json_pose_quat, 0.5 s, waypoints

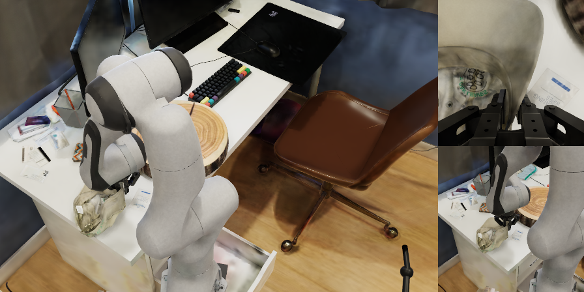R 257 288 53, 1 1 -100, 44 -90 -1, 11. Camera -575 -172 1304, 64 11 -76, 18 -98 0
{"arm": {"position": [0.257, 0.288, 0.053], "rotation": [0.004, -0.974, -0.226, -0.005], "gripper": 0.011}}

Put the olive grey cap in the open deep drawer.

{"arm": {"position": [0.256, 0.287, 0.081], "rotation": [-0.001, -0.974, -0.226, 0.000], "gripper": 0.000}}
